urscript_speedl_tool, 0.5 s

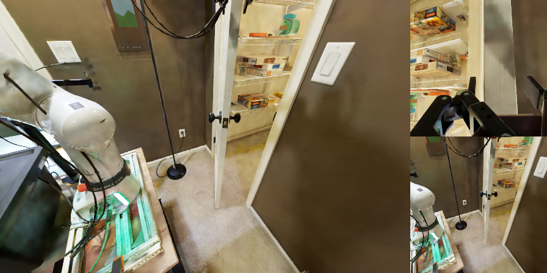R 93 -80 573, 5 57 82, -100 2 5, 59. Camera 1222, -1 59 81, 100 1 0

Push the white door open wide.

speedl(in_tool([0.000, 0.141, 0.000, 0.20, 0.00, 0.14]), a=5)
rq_move(75)
